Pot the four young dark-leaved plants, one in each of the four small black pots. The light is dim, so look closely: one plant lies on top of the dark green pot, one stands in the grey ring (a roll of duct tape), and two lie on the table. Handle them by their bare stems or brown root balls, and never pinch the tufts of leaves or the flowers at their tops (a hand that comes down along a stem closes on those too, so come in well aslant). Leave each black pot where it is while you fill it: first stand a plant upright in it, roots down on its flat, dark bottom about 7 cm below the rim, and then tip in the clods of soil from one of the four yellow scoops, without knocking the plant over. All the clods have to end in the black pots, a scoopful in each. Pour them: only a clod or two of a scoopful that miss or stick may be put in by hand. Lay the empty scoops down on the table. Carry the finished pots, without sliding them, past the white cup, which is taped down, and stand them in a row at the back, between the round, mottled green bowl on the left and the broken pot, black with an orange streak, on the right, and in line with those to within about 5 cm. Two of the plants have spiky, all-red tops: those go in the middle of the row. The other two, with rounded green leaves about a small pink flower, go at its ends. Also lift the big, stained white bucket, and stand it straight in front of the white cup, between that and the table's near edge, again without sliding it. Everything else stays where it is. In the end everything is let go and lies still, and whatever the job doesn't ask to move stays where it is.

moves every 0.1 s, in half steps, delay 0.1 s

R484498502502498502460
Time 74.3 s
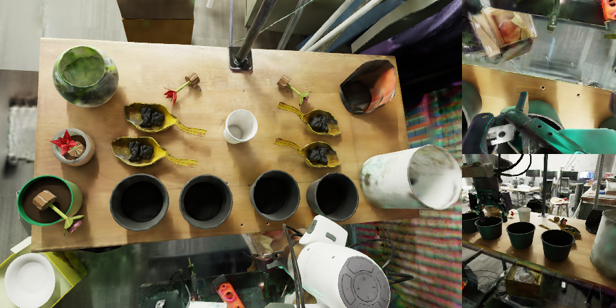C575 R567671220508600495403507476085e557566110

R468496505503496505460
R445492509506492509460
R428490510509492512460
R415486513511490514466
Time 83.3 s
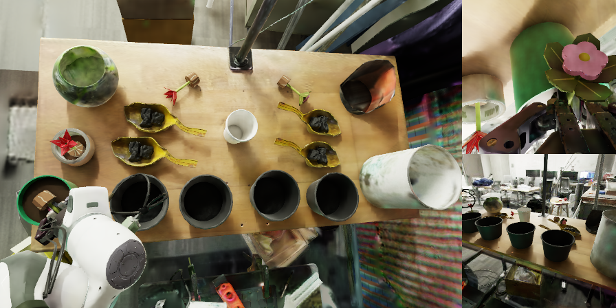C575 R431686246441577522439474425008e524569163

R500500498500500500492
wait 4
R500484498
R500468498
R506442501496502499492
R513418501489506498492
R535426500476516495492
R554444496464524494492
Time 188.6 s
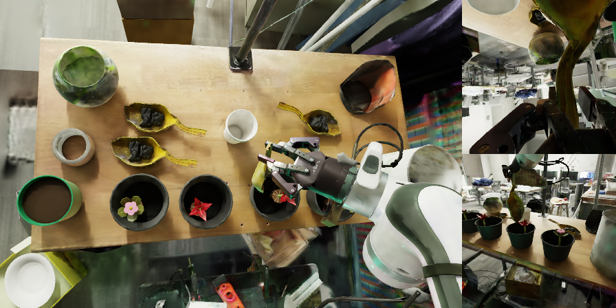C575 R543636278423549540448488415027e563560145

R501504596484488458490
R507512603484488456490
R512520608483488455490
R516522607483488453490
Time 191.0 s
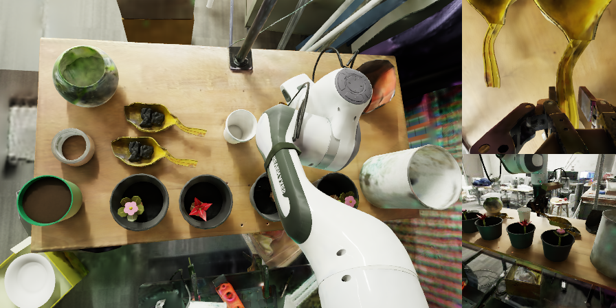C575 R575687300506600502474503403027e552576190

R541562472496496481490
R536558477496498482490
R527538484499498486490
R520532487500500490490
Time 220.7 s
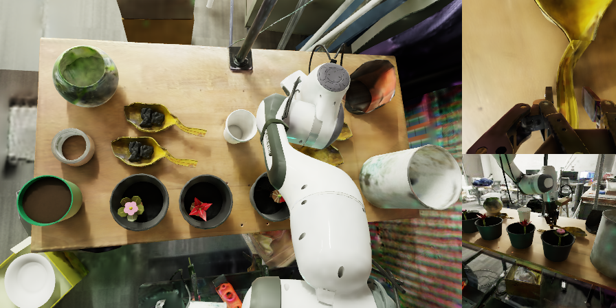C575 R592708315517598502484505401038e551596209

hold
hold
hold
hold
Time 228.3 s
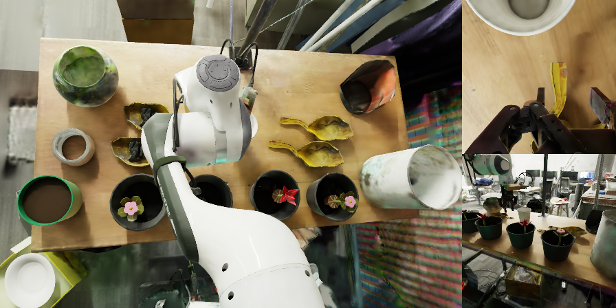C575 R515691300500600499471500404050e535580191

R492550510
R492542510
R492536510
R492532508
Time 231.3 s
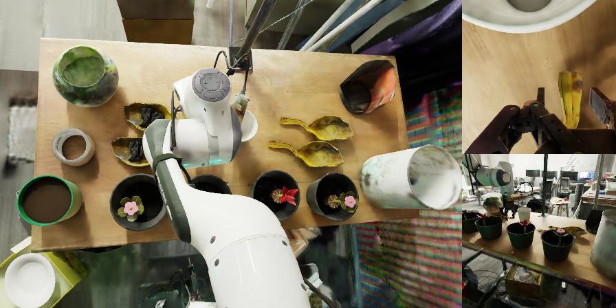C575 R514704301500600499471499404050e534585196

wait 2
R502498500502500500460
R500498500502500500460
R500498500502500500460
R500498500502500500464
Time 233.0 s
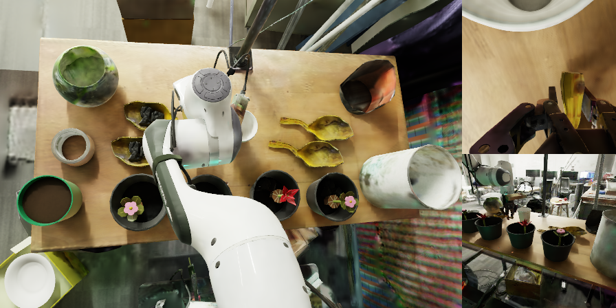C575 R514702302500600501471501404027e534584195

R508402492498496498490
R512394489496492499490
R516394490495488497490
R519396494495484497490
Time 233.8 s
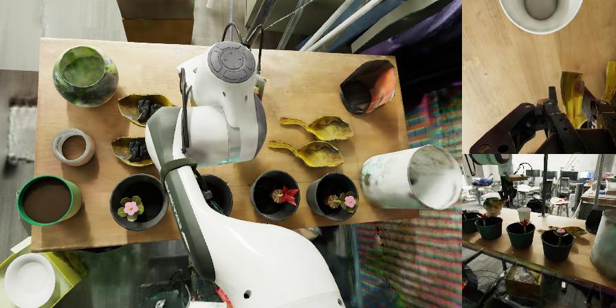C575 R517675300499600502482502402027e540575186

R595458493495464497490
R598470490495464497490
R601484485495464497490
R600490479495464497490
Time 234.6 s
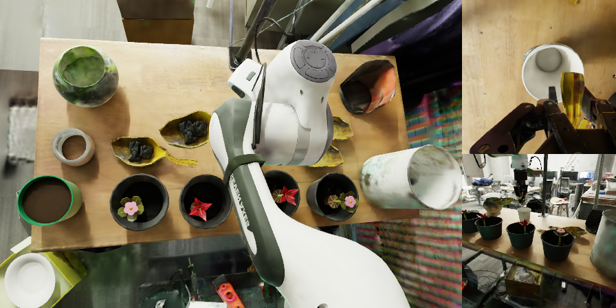C575 R545668299500600501517501401027e549571182

R598496482498460498490
R593496483498460498490
R567496487498470498490
R557496489498474498490
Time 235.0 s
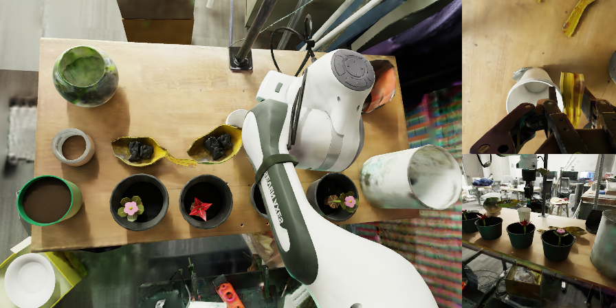C575 R560668297500600501535501406027e552570181

R547496491498474498490
R545496492498476498490
R545494492498478500490
R536494494498484500490
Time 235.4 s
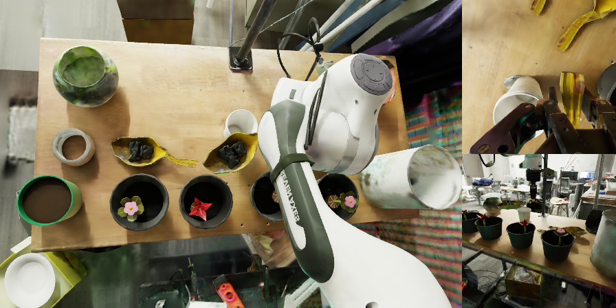C575 R567669296500600501546501411027e554570180

R531494493498486500490
R525494494498488500490
R523496493498488500490
R523496493498488500490
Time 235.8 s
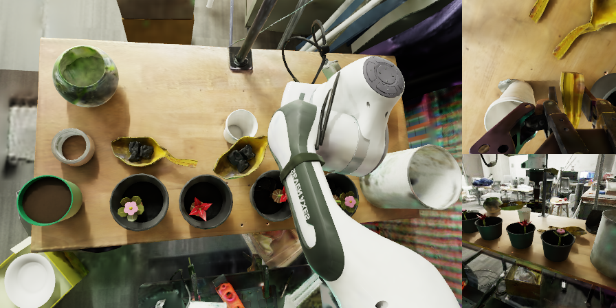C575 R571668295500600501551501414027e555570180

R523496495498488500490
R523496495498488500490
R518494496498492500490
R511494495498494500490
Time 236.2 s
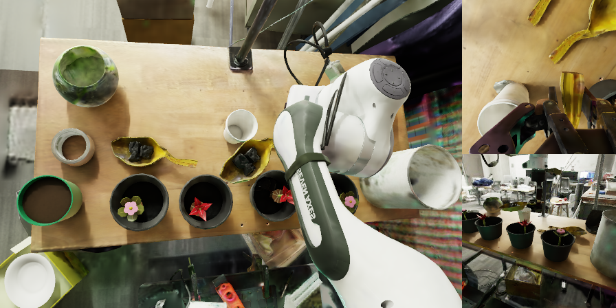C575 R573668295500600501555501417027e556570180

R507494496
R505494497
R505496497
R505496497
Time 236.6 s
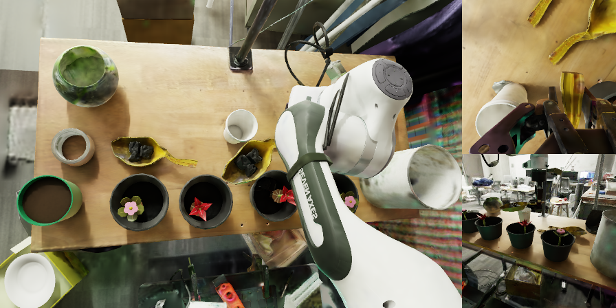C575 R574668295500600501557501418027e556570180

R503496497
R503496497
R500496498
hold
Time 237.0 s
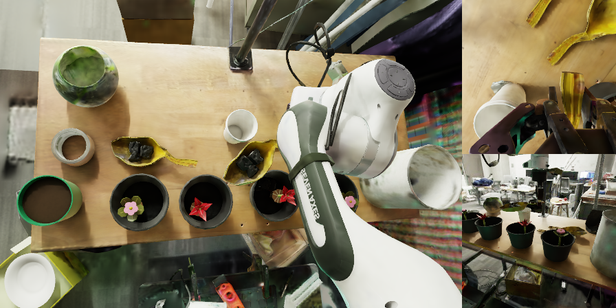C575 R575668295500600500557500418027e556570180

hold
R498498502
R499500504
hold
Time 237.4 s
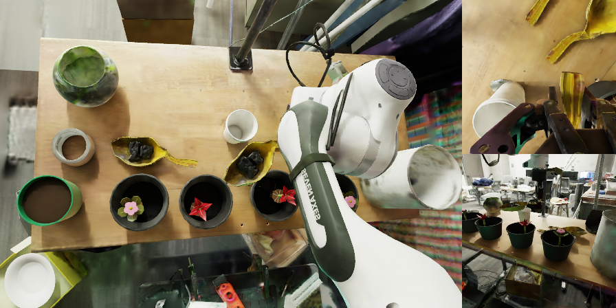C575 R575668294499600500557500418027e556570180

hold
hold
hold
hold
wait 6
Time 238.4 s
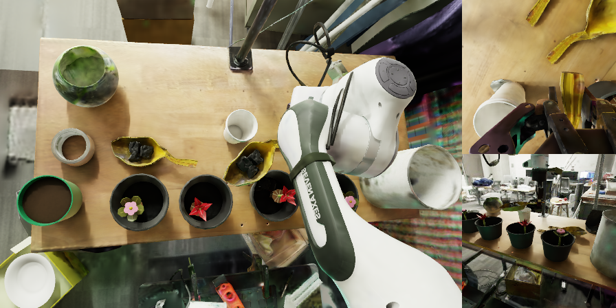C575 R575668294500600500557500418027e556570180

hold
hold
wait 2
R490504490505500495490
R477508481510498490490
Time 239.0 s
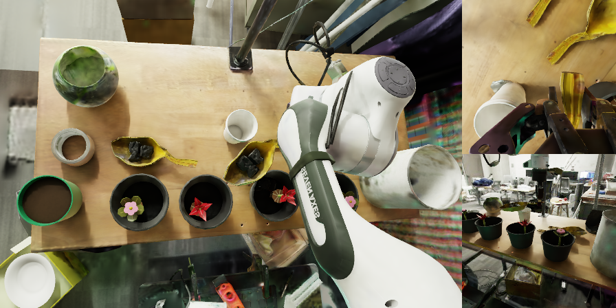C575 R575668295500600500558500418027e556570180

R459506464520496479490
R441502448529494473490
R437478440534496470490
R443454437538496471490
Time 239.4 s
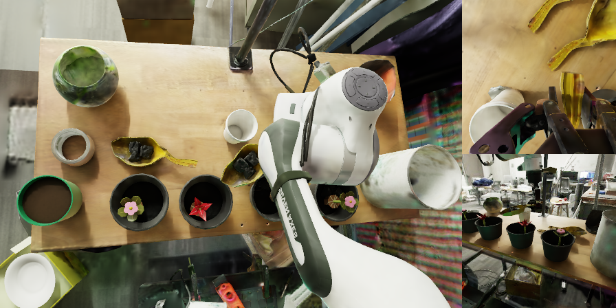C575 R572669294513599507559498420027e555568176

R456446440535498475490
R465448444533498482490
R472458451529500485490
R474466457528500487490
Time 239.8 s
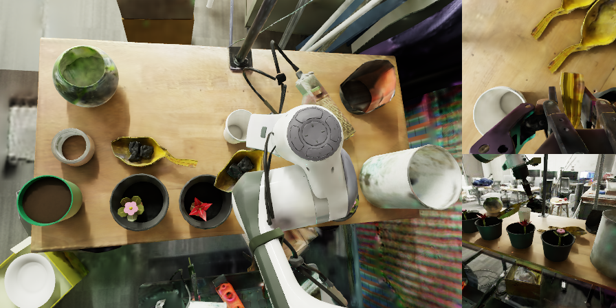C575 R566661289529593522560500420027e555563162

R470470460526498488490
R464472461524498486490
R462472459526498486490
R460470458526498486490
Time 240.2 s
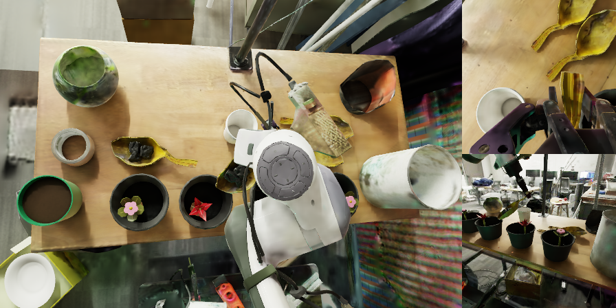C575 R564656286539587532560502420027e555561154

R459472456526496486490
R461470454526496486490
R459470448525498484490
R458470442527498482490
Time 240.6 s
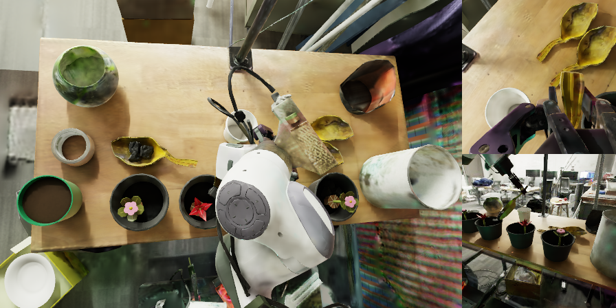C575 R560650283547577542562505421027e555560147

R459470438526498478490
R459472436528498477490
R463478437526500480490
R468484442523500483490
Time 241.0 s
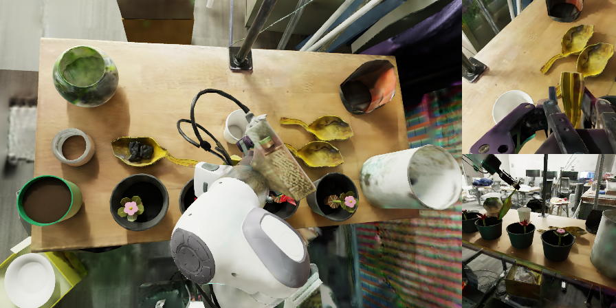C575 R554644278556564552563508423027e555560140

R474492449517500486490
R480496455512498491490
R483500461511498493490
R486502464509498494490
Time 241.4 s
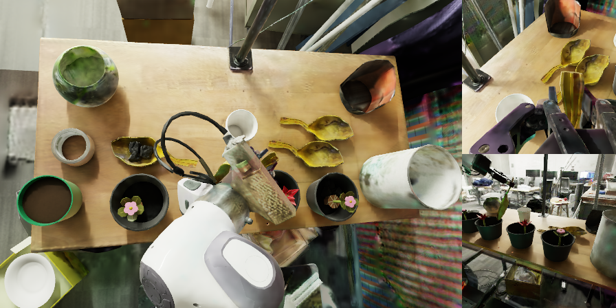C575 R550641274562554557563509423027e553560136

R486502464509498494490
R484504465509498494490
R484502465509498494490
R487506468507498496490
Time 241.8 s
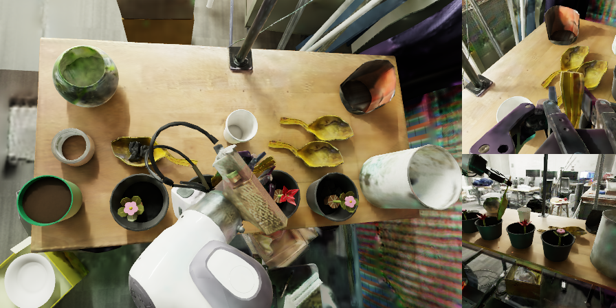C575 R548640272564549559564509424027e553560134

R492508473
R497510476
R499510478
R497512478
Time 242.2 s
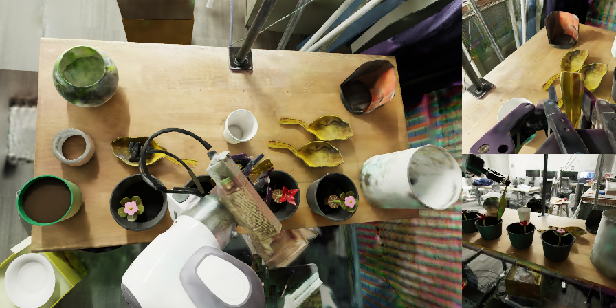C575 R547639271565546560564510424027e553560133

R497510480
R497506486
R499502494
hold
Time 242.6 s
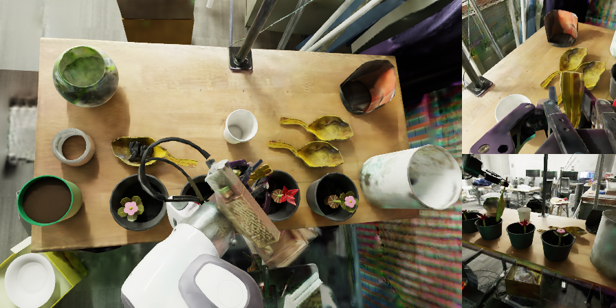C575 R547640268564546561564510424027e553560131

R501502504
R499504506
R499504506
R497504505
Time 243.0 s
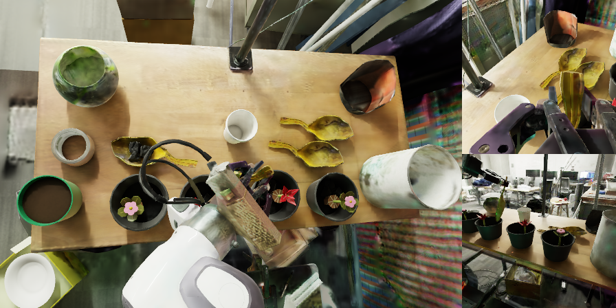C575 R547640268564546561564511424027e554561131

R497504505
R497504505
R497504505
R498502502
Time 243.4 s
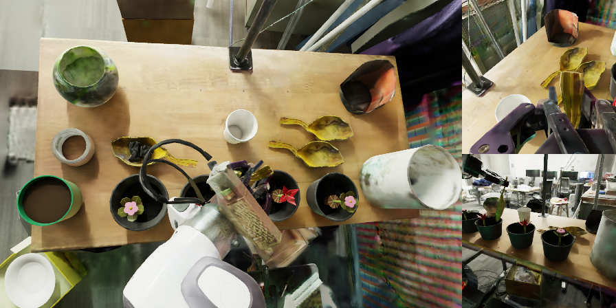C575 R547640268564546561564511424027e554561131

R498502502
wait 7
R506486509
R512476516
R506464534495504507490
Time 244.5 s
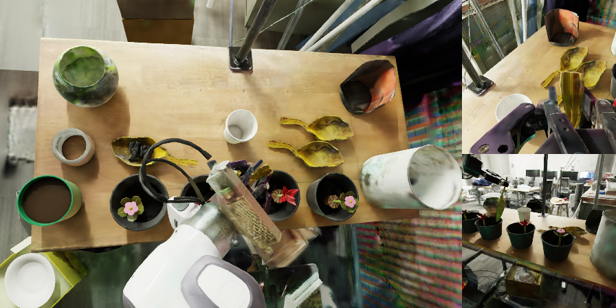C575 R547640269564547561564511424027e554560131

R498458546493508514490
R472472556489516525490
R450490561485522534490
R436516560482526539490
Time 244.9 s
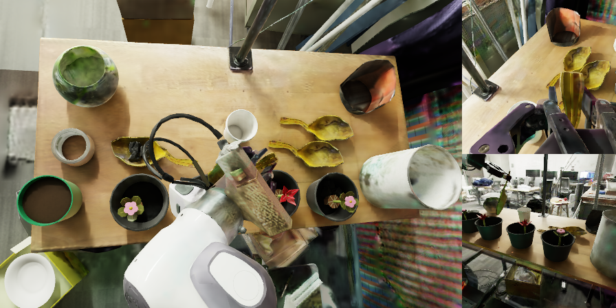C575 R546634274562552558560516422027e554560135

R433534558480528539490
R440554551480530539490
R444566543478530540490
R451574536478530540490
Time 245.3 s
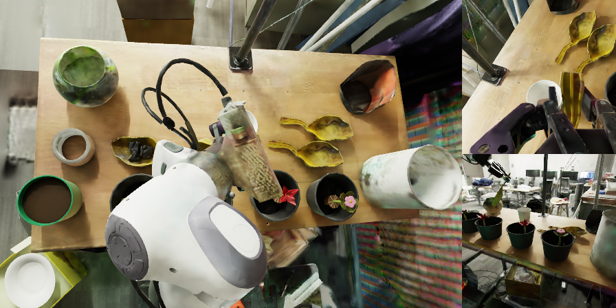C575 R537638282555569547547522414027e551560147

R456578531481532541490
R459582526481532541490
R458584524481532541490
R458586524483530543490
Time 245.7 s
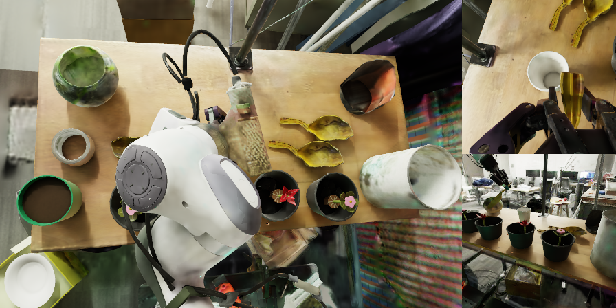C575 R531650287545583533529521407027e548562160

R458586524486530544490
R462588523486530544490
R464588523485530542490
R464588523485530542490
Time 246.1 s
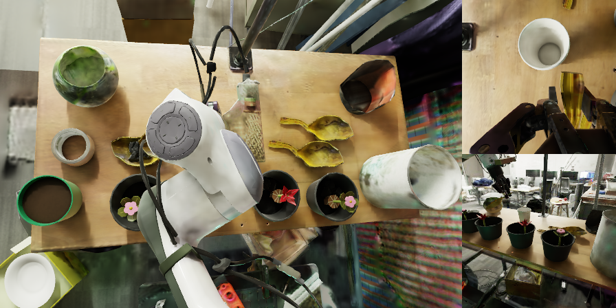C575 R526663290530593520512518402027e547565169

R464588521485528542490
R462588521485528542490
R464586521485526542490
R462586521485524542490
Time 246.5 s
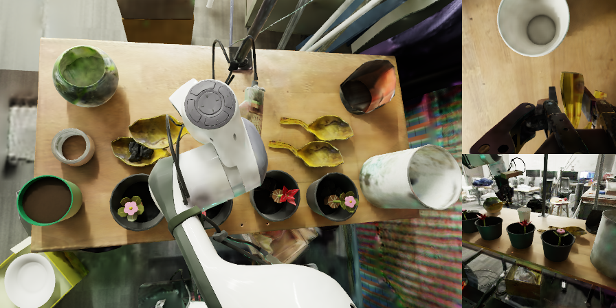C575 R522676293512599511493512401027e547569178

R462584521485524542490
R461580519487520540490
R460574515490516535490
R464568512492512528490
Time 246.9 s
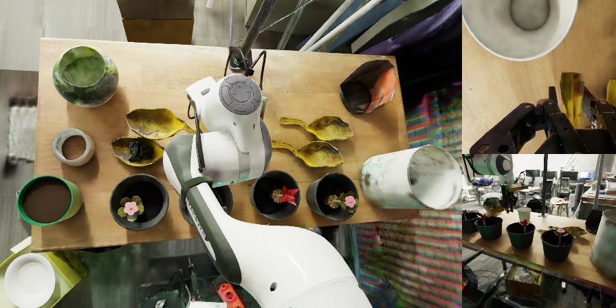C575 R519690296494600504479503402027e548574187

R467560508493508522490
R472540502495504515490
R475534499496502511490
R477528499498500509490
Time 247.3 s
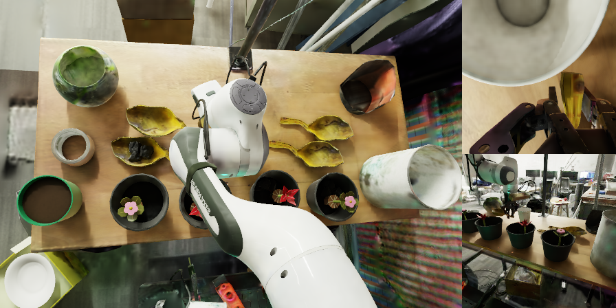C575 R518699297487599502474498403027e549579193

R479526497498500509490
R479520497498500509490
R481518496498500509490
R481516496498498509490
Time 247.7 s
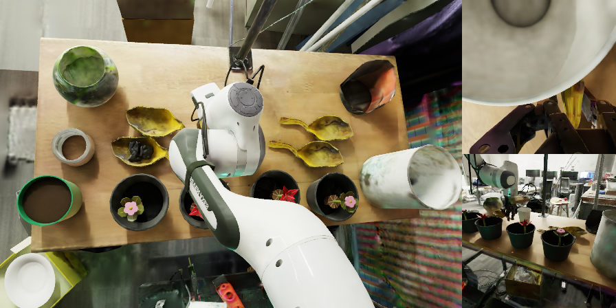C575 R517704298486599502473498404027e548580195

R483516496500498508490
R483516496499498506490
R482518494497498507490
R482514492497498507490
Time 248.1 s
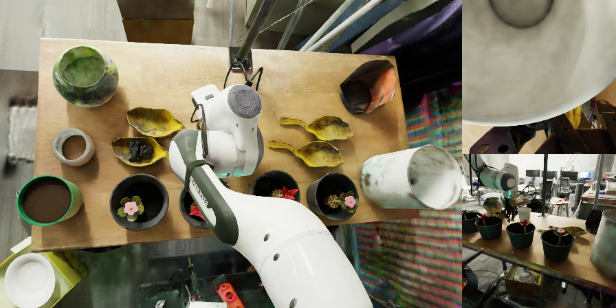C575 R517706298486599502474498404027e548582196

R482508494497498507490
R483502496499498506490
R482502494499500506490
R482502494497500507490
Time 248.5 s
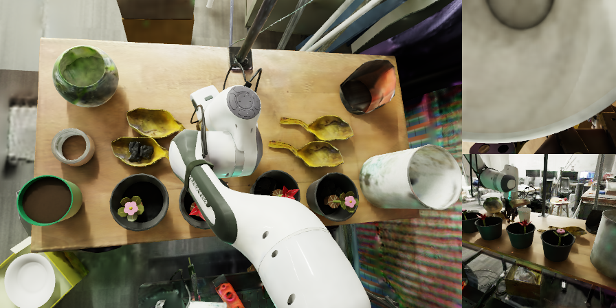C575 R517708298486599502474498404027e548582197

R484500491497500507490
R486500493497498507490
R493498495
R497498497
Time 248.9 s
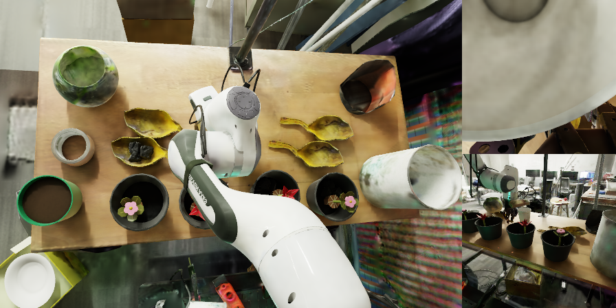C575 R515708297483599501474497403027e549582197

hold
hold
hold
hold
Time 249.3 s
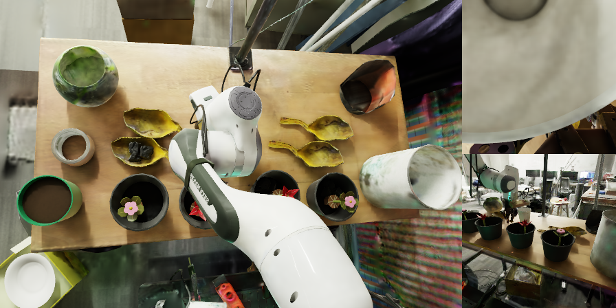C575 R515708297482598501474496403027e549582197

hold
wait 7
R500498500500500498515
R500498500500500498515
R500498500502500500515
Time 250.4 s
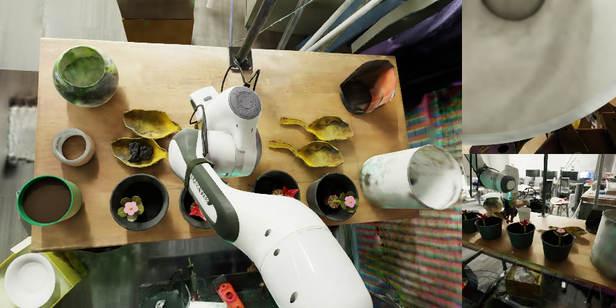C575 R515708297482598500475496403030e549582197

R500498502502500500508
hold
hold
hold
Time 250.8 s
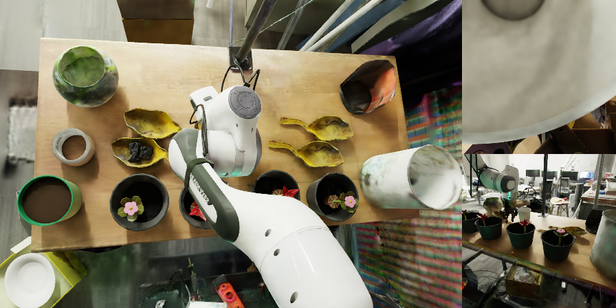C575 R515708297482598500475496403042e549582197

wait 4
R502488500
R504474499
R503452497
R504432491500500498500
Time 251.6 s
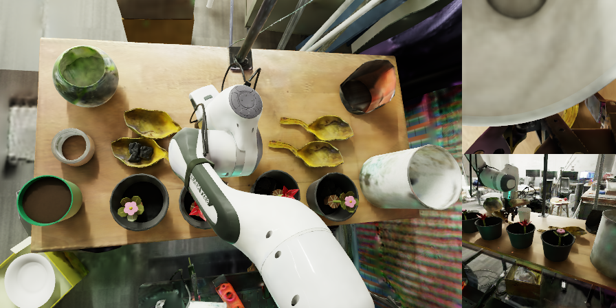C575 R515706298482598502475497403042e549581196

R497426470496500493500
R489426453495500489500
R479436437494500485500
R472446424496500481500
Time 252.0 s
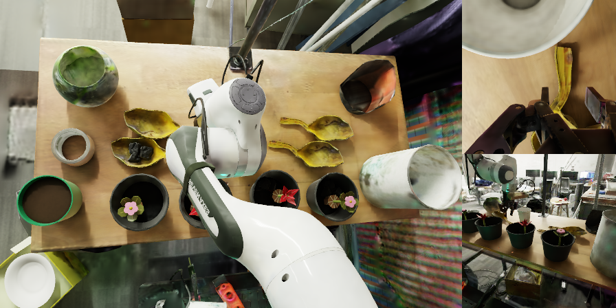C575 R513695297484599502476498403042e549577191

R473454418495502479500
R477458415495502479500
R479458417495502479500
R484456420495502479500
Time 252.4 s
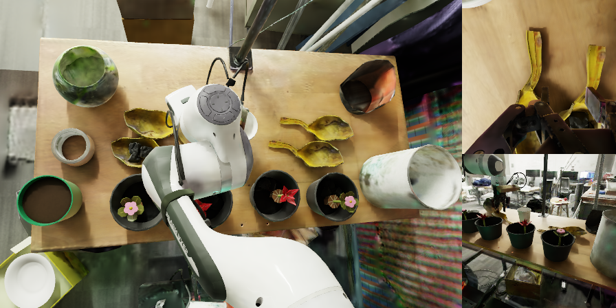C575 R506688287492600501478500402042e546572183

R494470440496504484500
R505482460497504488500
R515496478498504492500
R519504485497506495500
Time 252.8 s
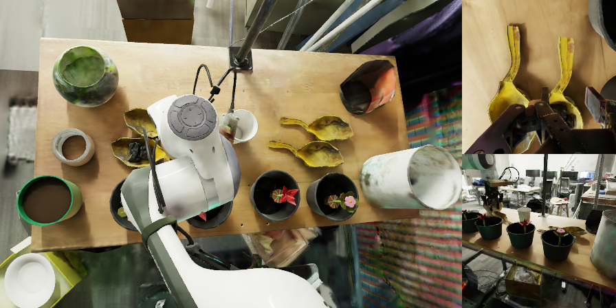C575 R502682280498600501479500402042e545569177

R518506490497506495500
R517504492497506495500
R513502493
R507500496
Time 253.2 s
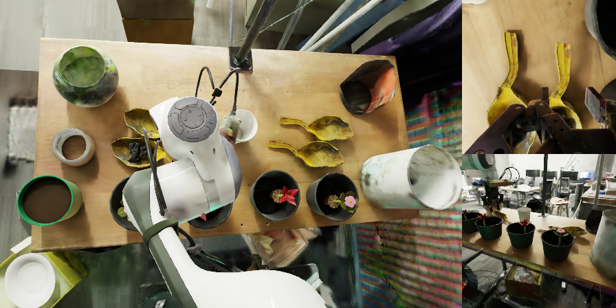C575 R504683279499600500477500403042e545569177

R503498497
hold
hold
hold
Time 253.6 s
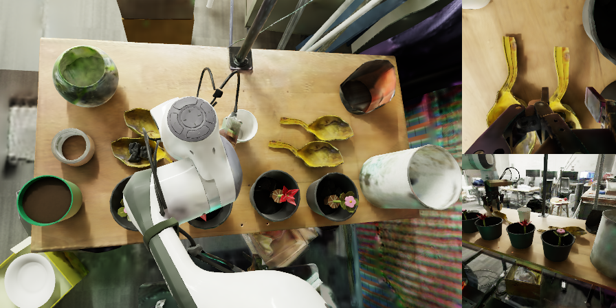C575 R505683278500600499476500403042e545569177

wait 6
R500514500
R500526500
R500550500
R498568502
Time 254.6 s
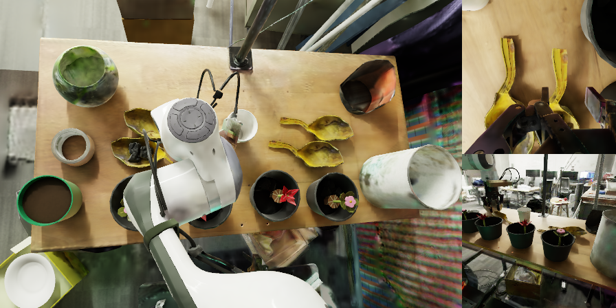C575 R505684277501600499476499403042e545569177

R496580509
R494580512
R493566516
R493554516
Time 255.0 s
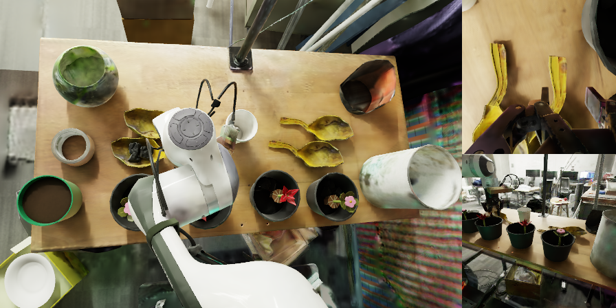C575 R506693276501600498476498403042e544570180

R494544518
R493538516
R493532516
R493530516
